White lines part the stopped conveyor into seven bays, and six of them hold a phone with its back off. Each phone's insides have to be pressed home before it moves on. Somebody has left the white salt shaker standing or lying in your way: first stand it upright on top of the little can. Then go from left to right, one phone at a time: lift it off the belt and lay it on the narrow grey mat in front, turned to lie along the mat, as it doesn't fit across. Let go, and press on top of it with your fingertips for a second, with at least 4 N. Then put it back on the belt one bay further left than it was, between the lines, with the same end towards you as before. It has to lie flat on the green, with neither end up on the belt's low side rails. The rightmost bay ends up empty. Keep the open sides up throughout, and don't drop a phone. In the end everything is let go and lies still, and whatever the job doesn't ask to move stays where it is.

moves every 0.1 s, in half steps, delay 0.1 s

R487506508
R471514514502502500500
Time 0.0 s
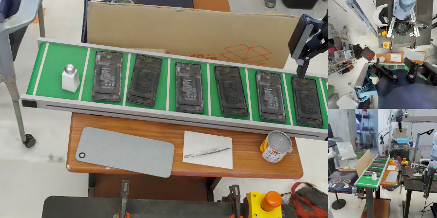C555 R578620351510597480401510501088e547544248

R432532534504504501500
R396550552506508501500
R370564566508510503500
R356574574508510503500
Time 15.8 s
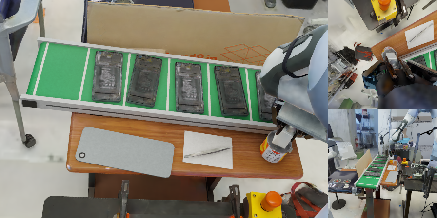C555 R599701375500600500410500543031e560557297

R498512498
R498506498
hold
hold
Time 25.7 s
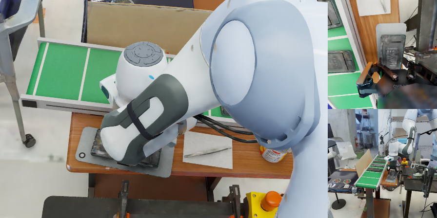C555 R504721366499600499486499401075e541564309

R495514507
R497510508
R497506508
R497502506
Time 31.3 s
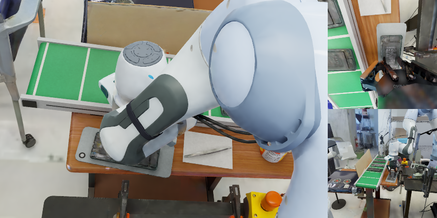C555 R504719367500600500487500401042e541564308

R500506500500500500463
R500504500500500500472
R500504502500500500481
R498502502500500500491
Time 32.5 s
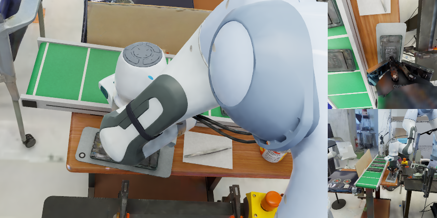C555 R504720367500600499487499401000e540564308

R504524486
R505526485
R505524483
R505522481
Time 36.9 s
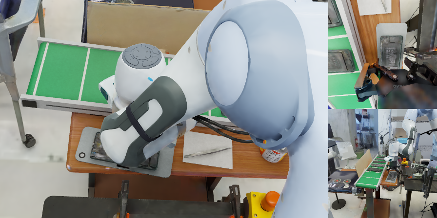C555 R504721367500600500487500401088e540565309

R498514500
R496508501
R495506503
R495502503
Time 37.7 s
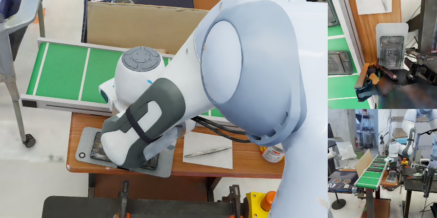C555 R504723367501600499487500401088e539566310

hold
hold
hold
hold
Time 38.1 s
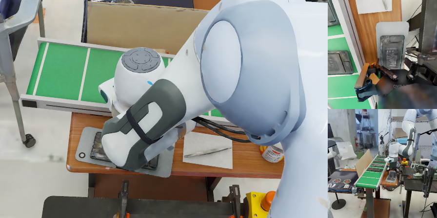C555 R504723367500600500487500401088e539566310

hold
R502502498
R500504500
R500504500
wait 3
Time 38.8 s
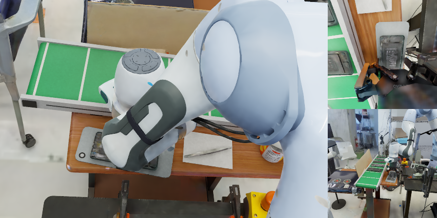C555 R504724367500600500487500401088e539566310

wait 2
R500500502500500500474
R500498502500500500474
R500498502500500500477
R500498500498500500487
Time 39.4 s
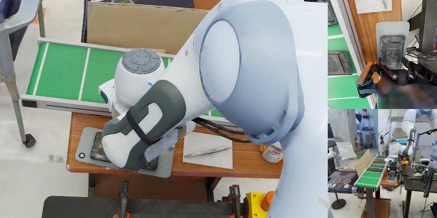C555 R504724367500600500487500401075e539566310

R500498500498500500488
R500498500498500500488
R500482500
R500466500
R500424502
R499384504498504500490
R488376522498518498490
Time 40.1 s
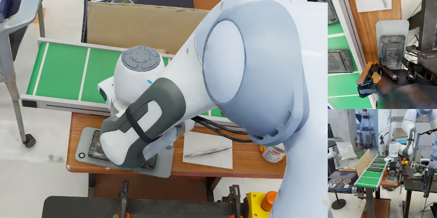C555 R502720368498600500485500401075e540564308

R476386537499534496490
R452422557499554496490
R429454574496572497490
R413480589494582499490
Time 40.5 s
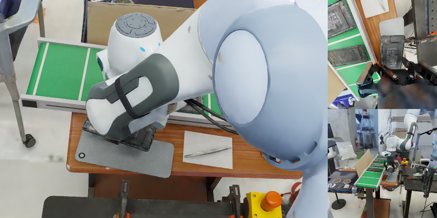C555 R498707375499600502467502406075e539560303

R403496600494588501490
R402506608494590501490
R401510610494592501490
R401510614492592501490
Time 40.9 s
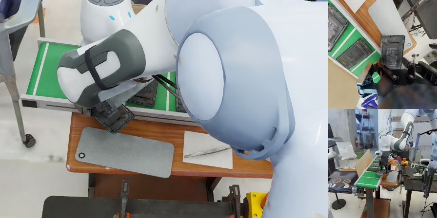C555 R484704388499600503430502429075e532565308

R398508615492592501490
R398506617494592501490
R396506619494590501490
R409508603494578501490
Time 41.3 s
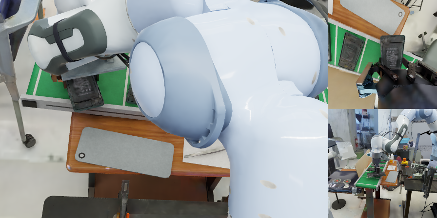C555 R470705404500600503405501468075e522576316

R421510589494566501490
R446526560494544501490
R468538537494526501490
R483540519494514501490
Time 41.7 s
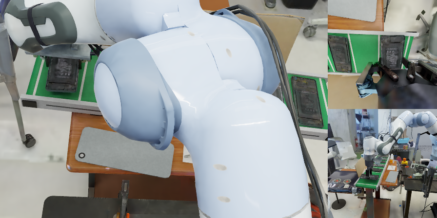C555 R460707416500600503400500499075e514589321

R492536509492508501490
R493524505494504501490
R493514503494504501490
R494506499494502501490
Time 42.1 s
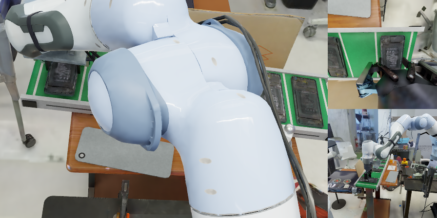C555 R459714417501600502400501502075e513595324

R494504497495502503490
R495502495495502503490
R495502495495502503490
R495502495495502503490
R495502495
R495502495
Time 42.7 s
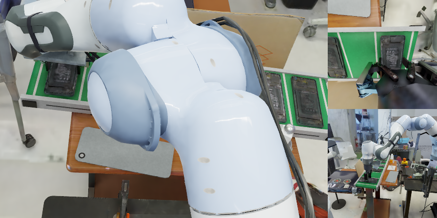C555 R459714418501600502400501503075e513595324

R494502497
R496500497
R496500497
hold
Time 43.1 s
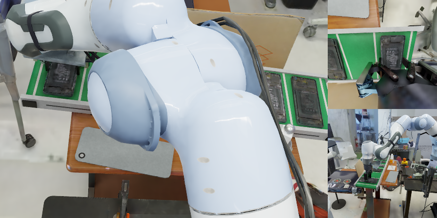C555 R459714417499600501400499504075e513596324

hold
hold
hold
hold
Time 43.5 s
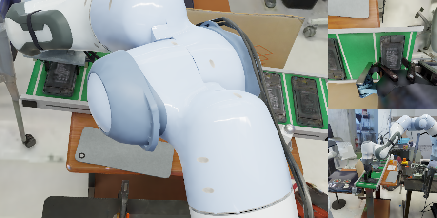C555 R459714417499600500400499504075e513596324

hold
hold
hold
R500500500500500500514
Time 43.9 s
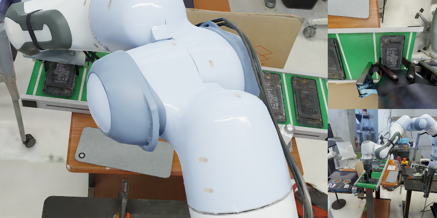C555 R459714417499600500400499503075e512596324

R500500500500500500513
R500500500500500500513
R502498500500500498506
R504482503
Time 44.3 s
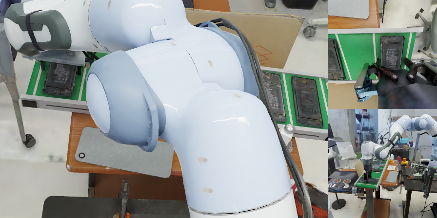C555 R458715417499600500400499503088e512596324

R504468503
R516448503
R531432499500502500500
R572438493500504500500
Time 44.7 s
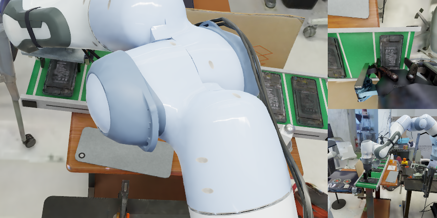C555 R458712418499600500400499503088e513595324

R613452490498506500500
R655472480498506498500
R676484476498508500500
R683488473500508500500
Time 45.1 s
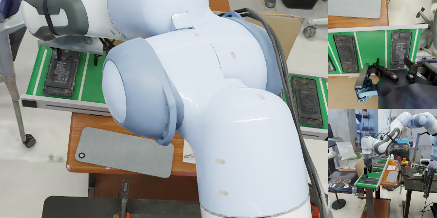C555 R472707420500600499400500506088e518589323

R681486470502508502500
R669484468504506503500
R657482469504506503500
R620482469
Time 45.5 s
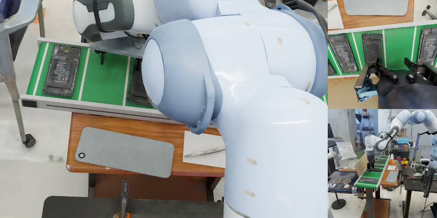C555 R498707420500600498401501510088e528583322

R586482471
R545484475
R518486477
R505488481
